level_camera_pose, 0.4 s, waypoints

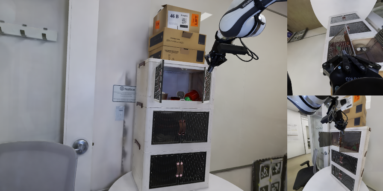R 364 -138 872, -8 79 61, -99 -1 -12, 0. Camera 629, 0 3 100, 100 -5 0
R591466468492579561401499488000

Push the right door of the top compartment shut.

R577467477492570571401500489000
